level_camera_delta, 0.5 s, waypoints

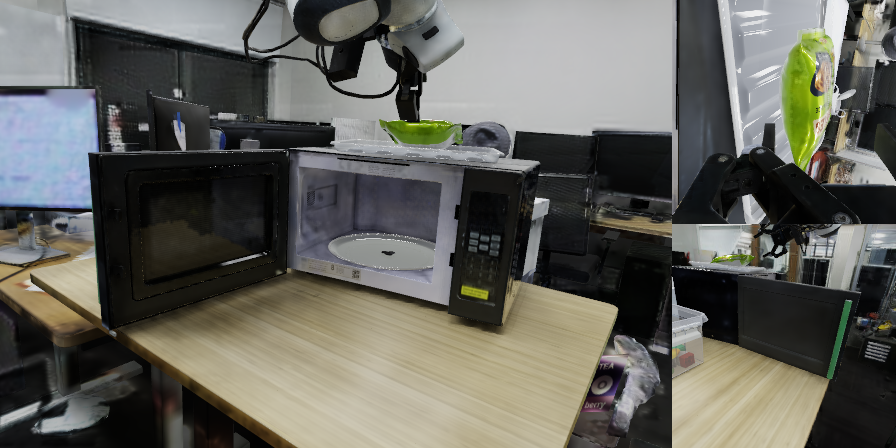R 136 -43 778, 29 52 81, 15 -86 49, 74. Camera 311, 1 23 97, 100 -5 0

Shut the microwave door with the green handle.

R476496464490501506500
